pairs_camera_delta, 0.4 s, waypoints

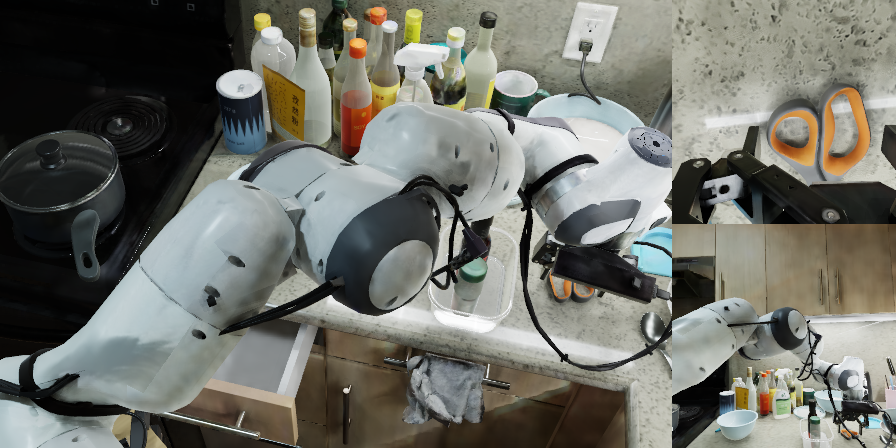R 385 99 1117, -2 58 82, -94 -28 18, 89. Camera 899, 0 -68 -74

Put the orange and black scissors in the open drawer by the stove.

position x=+4 y=+0 z=+7 rotation rx=+1.1 ry=+0.6 rz=+0.0 grip=-40
